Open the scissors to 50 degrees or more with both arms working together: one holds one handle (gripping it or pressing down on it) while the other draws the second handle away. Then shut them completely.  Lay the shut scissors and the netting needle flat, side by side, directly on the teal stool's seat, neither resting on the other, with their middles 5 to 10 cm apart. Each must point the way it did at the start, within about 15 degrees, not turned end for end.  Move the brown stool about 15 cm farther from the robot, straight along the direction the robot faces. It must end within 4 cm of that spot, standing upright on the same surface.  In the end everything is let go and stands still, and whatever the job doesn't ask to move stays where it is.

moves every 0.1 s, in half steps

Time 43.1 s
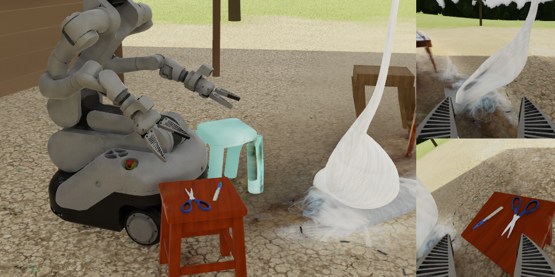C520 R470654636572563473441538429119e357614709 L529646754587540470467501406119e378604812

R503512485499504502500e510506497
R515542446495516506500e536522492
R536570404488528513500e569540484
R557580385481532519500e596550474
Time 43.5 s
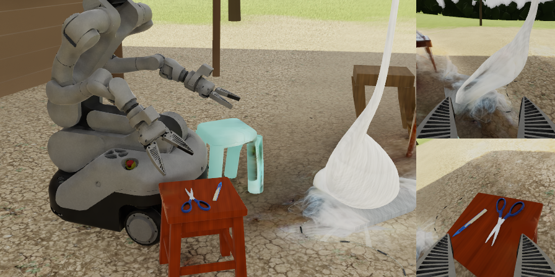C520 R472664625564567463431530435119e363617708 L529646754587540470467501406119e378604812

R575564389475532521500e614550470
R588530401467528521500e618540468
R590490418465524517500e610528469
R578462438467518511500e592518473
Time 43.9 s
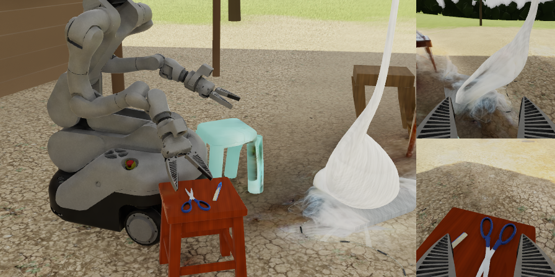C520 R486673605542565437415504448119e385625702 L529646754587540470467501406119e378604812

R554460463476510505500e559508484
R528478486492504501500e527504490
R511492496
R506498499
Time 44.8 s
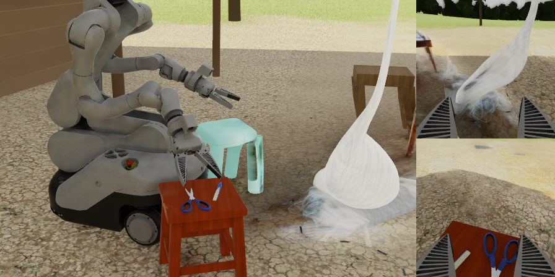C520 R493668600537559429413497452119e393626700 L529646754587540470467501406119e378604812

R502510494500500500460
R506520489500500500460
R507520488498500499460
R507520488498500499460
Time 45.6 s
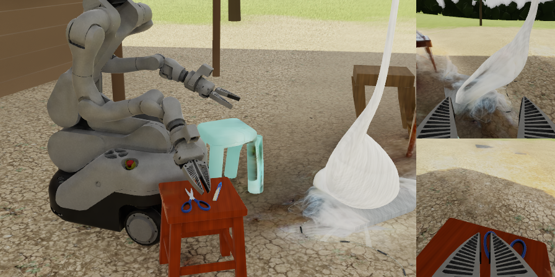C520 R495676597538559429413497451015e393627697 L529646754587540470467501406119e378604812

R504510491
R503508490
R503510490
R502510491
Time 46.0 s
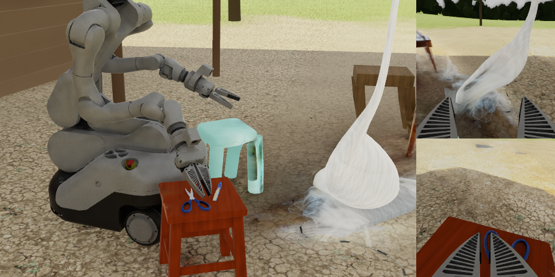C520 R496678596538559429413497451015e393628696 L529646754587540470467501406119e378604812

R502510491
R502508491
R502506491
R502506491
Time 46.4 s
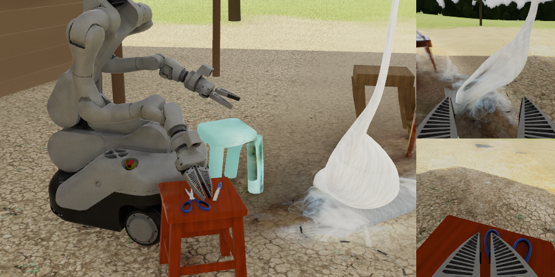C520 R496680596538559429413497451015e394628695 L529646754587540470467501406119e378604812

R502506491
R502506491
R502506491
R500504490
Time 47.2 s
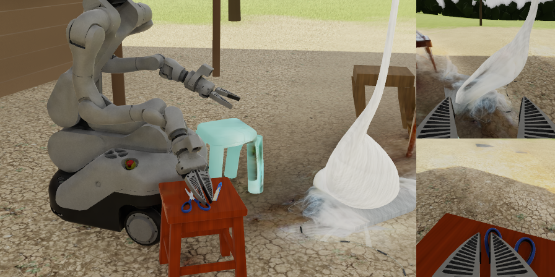C520 R497684594538559429413497451015e394628694 L529646754587540470467501406119e378604812

R500502493
R500502493
R499502494
R499500494
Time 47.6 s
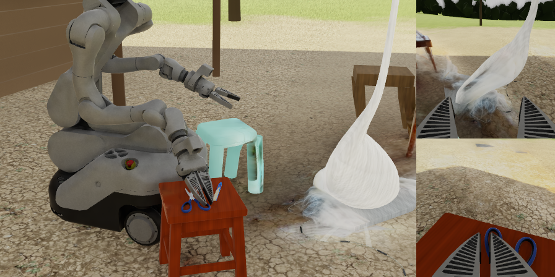C520 R497685594538559429413497451015e394628694 L529646754587540470467501406119e378604812

R499498494
R499498494
R499498494
R499498494
R500498497
hold
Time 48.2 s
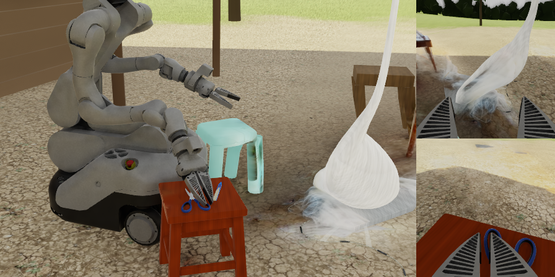C520 R497684593538559429413497451015e394628694 L529646754587540470467501406119e378604812

hold
R498500499500500500485
R498500499500500500485
R500500500500500500495
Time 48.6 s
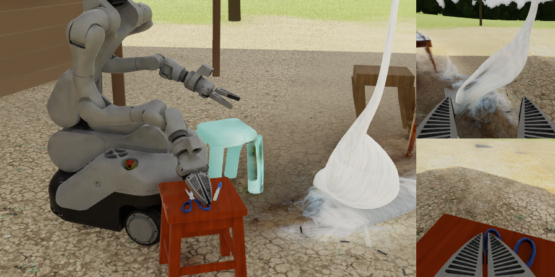C520 R497684593538559429413497451005e394628694 L529646754587540470467501406119e378604812

R500500500500500500496
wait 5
R499494502 L500500500500500500460
R499488502 L500500500500500500460
R498480503 L500500500500500500460
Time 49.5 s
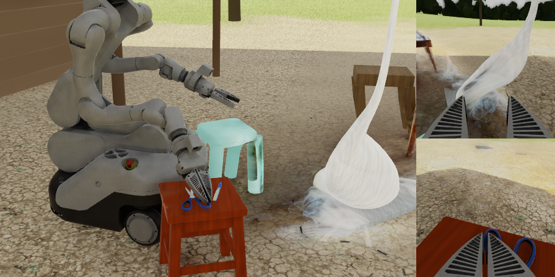C520 R497683593538558428413497451005e394628694 L529646754587540470467501406075e378604812

R496478505 L500500500500500500476
R497478508 L500500500500500500487
R498480509
R500482507
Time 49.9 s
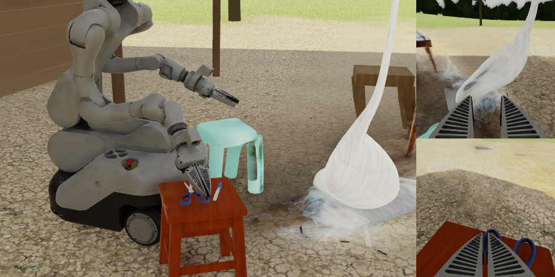C520 R496678593538558428413497452005e395628694 L529646754587540470467501406050e378604812

R501484508
R501486508
R502486507
R504490508
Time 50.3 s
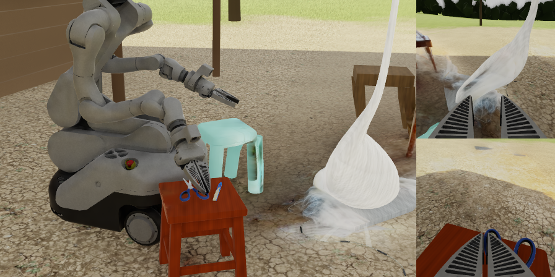C520 R496674593537558428413496452005e395628695 L529646754587540470467501406050e378604812

R504492508
R504490508
R504490508
R504490508
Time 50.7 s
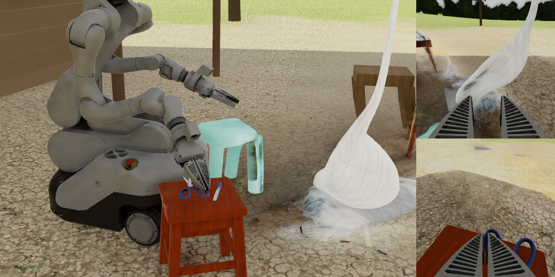C520 R496672593537558428413496452005e395628695 L529646754587540470467501406050e378604812

R504492508e510496510
R504492508e510496510
R502492507
R500490503
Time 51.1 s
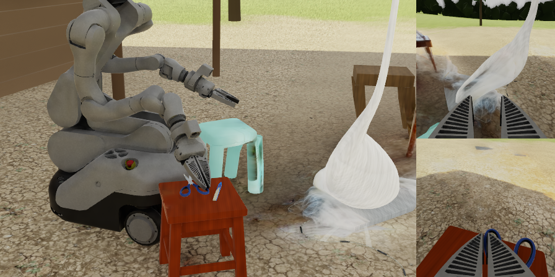C520 R496671595538559428413497451005e396627697 L529646754587540470467501406050e378604812

R500492503
R500492503
R500492503
R500490503
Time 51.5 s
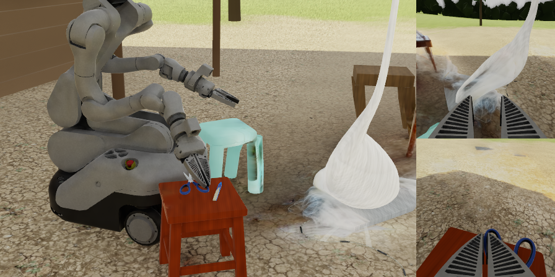C520 R496669595538559428413497451005e397627697 L529646754587540470467501406050e378604812

R500490503
R500494503
R500498503
hold
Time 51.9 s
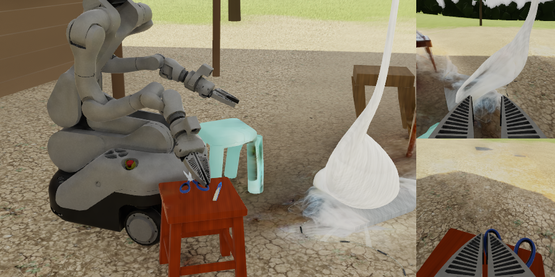C520 R496668595538559428413497451005e397627697 L529646754587540470467501406050e378604812

hold
hold
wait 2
L499498487504508498500
L498496476508518496500
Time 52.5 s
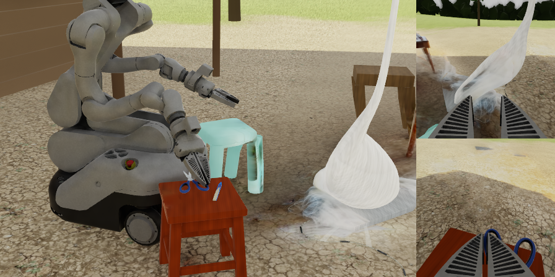C520 R496668595538559428413497451005e397627697 L529646753586540467463502407050e379604814

L499494464512526494500
L499492454513532492500
L498490452514534491500
L498490452514534491500
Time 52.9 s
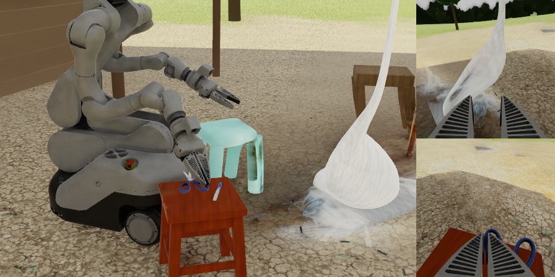C520 R496668595538559428413497451005e397627697 L528644745580540454447511416050e385603822

L498490452514534491500
L501490451514536491500
L501490451514536491500
L500488450514534491500
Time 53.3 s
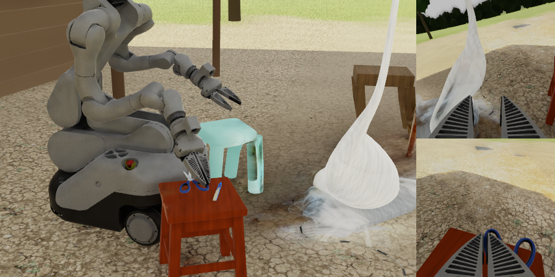C520 R496668595538559428413497451005e397627697 L528643734567541438427524436050e399603832

L498488449514534491500
L500490450514536491500
L500490453516536489500
L500486453516534489500
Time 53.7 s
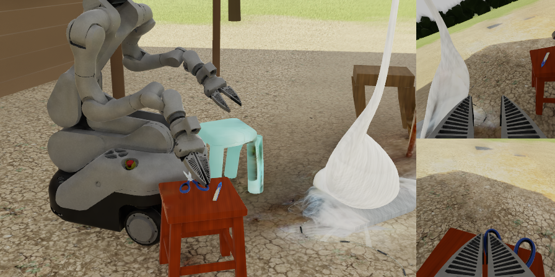C520 R496668595538559428413497451005e397627697 L527641724553544427415534459050e415603838

L500486453516534489500
L500486453516534489500
L497486450516534489500
L497484450516534489500
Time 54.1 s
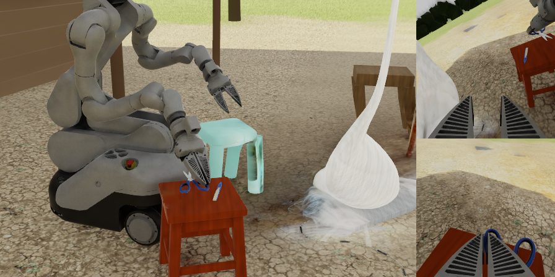C520 R496668595538559428413497451005e397627697 L526639715537550422411543485050e433600841

L496484452516534489500
L497482453517534487500
L497482453517534487500
L499478454516532485500
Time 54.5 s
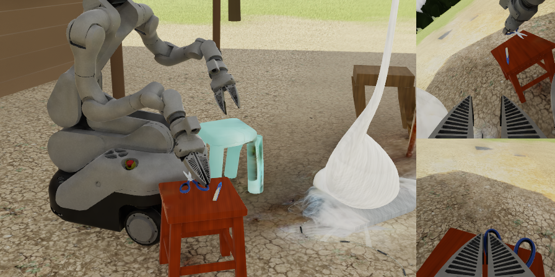C520 R496668595538559428413497451005e397627697 L523638705521557421413549512050e453594840

L500476456516532485500
L502476457516532485500
L506472458517530483500
L508468456517530483500
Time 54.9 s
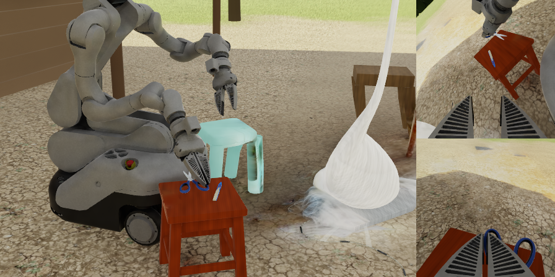C520 R496668595538559428413497451005e397627697 L519637695507567426423551538050e471588833

L508464456516530482500
L507462453514530481500
L501464451513530482500e584458443
L500464450513530482500e582448439
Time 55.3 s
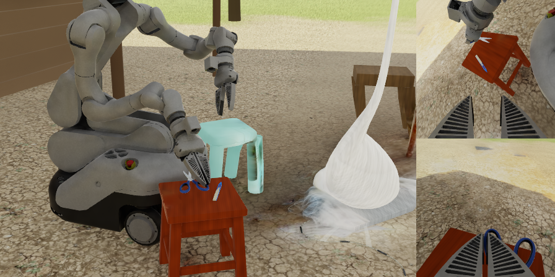C520 R496668595538559428413497451005e397627697 L517634687499574433437552558050e486584824

L503462452516530482500
L501462448516530482500
L495464446513532482500e565448421
L491468448515532483500e560434422
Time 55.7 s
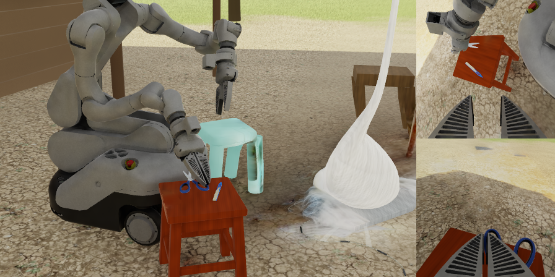C520 R496668595538559428413497451005e397627697 L514631677492583445460548578050e501574807

L498464452516530482500
L494464448515530483500
L494466448515532483500
L496464452513530482500
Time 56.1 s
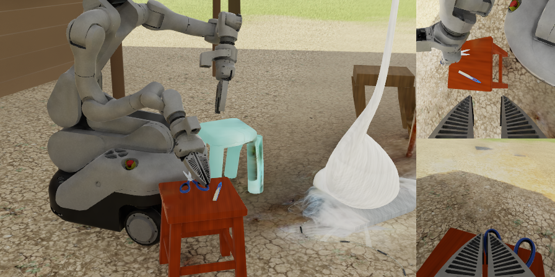C520 R496668595538559428413497451005e397627697 L511628668490590458483540590050e510559790

L500470466507518488500
L499474472507514490500e507436453
L492488477510516493500e502438450
L499476472504516491500
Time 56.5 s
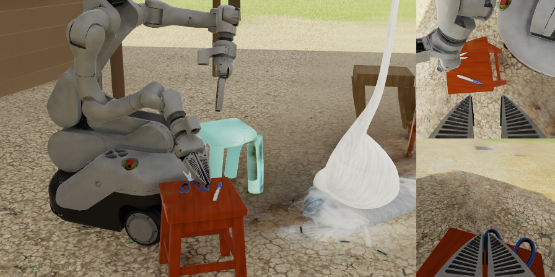C520 R496668595538559428413497451005e397627697 L510625663491593465494535594050e512548780

L497484478505512494500
L494494488505508496500e497456473
L496492489502508497500e494452478
L502486487502506494500
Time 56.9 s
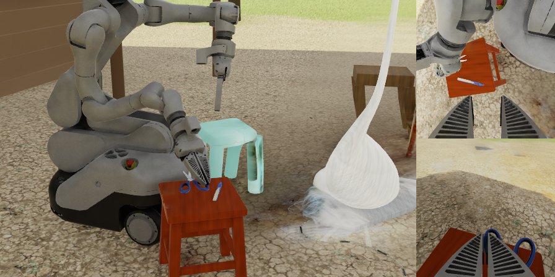C520 R496668595538559428413497451005e397627697 L509624660491594468502532595050e511540774

L501488486504506495500
L496494489504508498500
L494498491504508498500e489454474
L495498494504506498500e487444478
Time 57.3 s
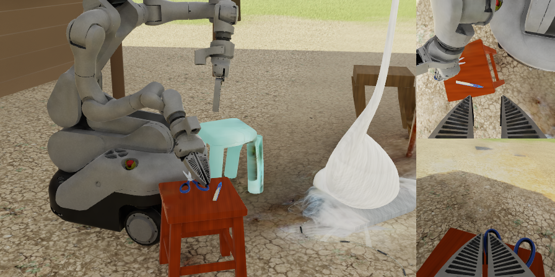C520 R496668595538559428413497451005e397627697 L507624659490596472507529596050e510535769

L507482490499502494500
L505490494
hold
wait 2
R504494498498498499496e498502496
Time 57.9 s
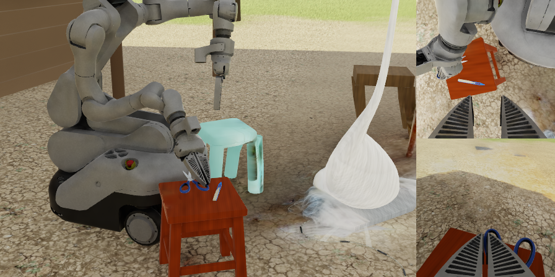C520 R496668595538559428413497451005e396627696 L508622657492596472508529595050e509531768

R513478492494490498496e486506482
R526456489485480497496e464514461
R536438494478468496496e443516443
R547426510474456495496e426514428
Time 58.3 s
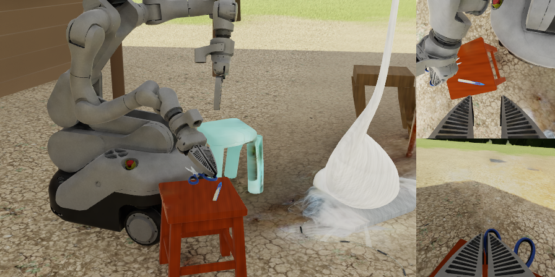C520 R502660594549551430420495440005e391629690 L508622657492596472508529595050e509531768

R554418538472448497496e415508413
R554422575470440500496e409498401
R553436616472432504496e407484394
R539460653474426511496e412472390
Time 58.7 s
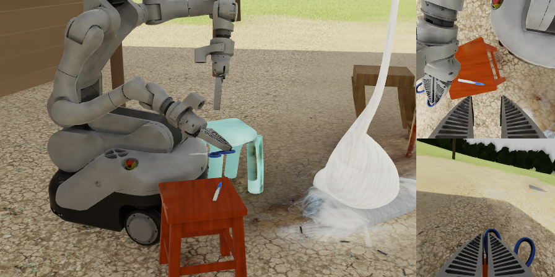C520 R513644607576539449452481414005e374629671 L508622657492596472508529595050e509531768

R516484683477424515496e419458391
R489510698481424519496e428448395
R463528696485428521496e440444403
R443538682489436522496e456444415
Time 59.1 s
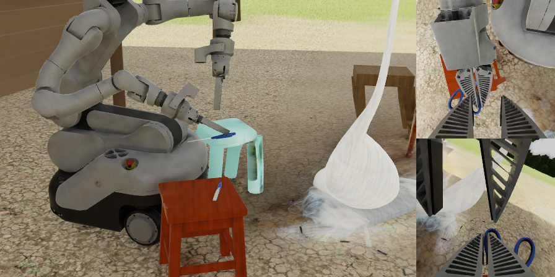C520 R512644650588546494511467406005e360619649 L508622657492596472508529595050e509531768

R433540655492446521496e468448432
R439534617494460515496e478460449
R457524568496476509496e487474471
R480510527499490504496e495488486
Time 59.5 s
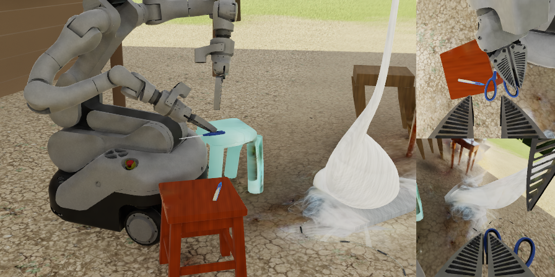C520 R502650669583555513536466413005e355612640 L508622657492596472508529595050e509531768

R496500505
hold
R502498497
R502498497
R501498496
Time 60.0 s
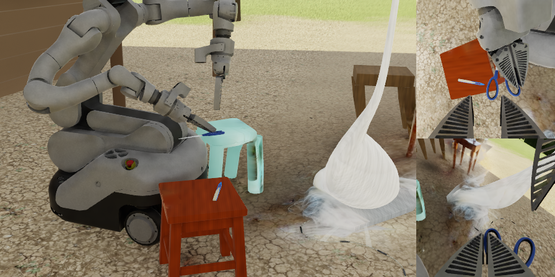C520 R502650670582555514537467413005e355612639 L508622657492596472508529595050e509531768

hold
hold
hold
hold
L501516496500500500466
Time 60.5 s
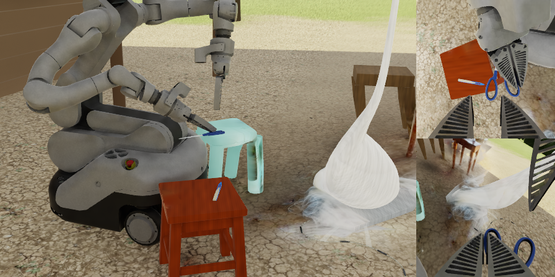C520 R502650669582555514537466413005e355612639 L508622657492596472508529595050e509531768

L502532491500500500466
L503550485500500500485
L503556482e494498471
L498538489e491480478
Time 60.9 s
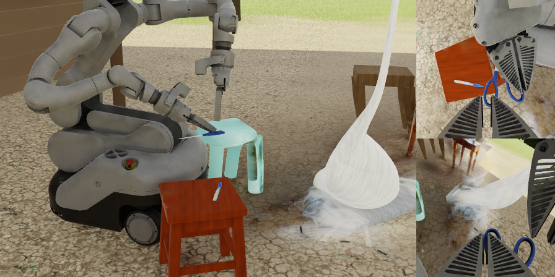C520 R502650669582555514537466413005e355611639 L509633655492596472508529596015e509533763

L503518485
L503526485
L502534491
L500530493e496498485
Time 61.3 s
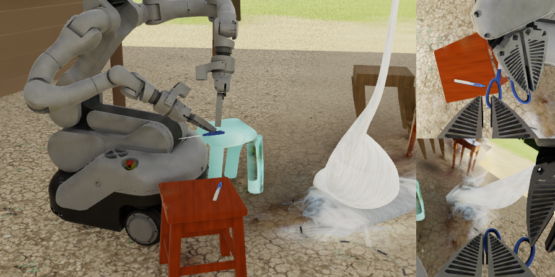C520 R502650669582555514537466413005e355611639 L509637652493596471508529595015e508533760

L499524494e493492485
L500510493
L499508494
L499510494
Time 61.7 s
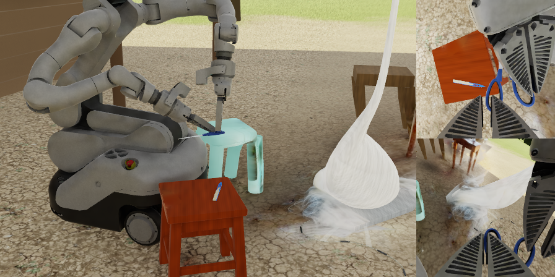C520 R502650669582555514537466413005e355611639 L509641651493596471508529595015e507533758

L500510497
L498512499
L500512497e496492492
L500514497e494492491
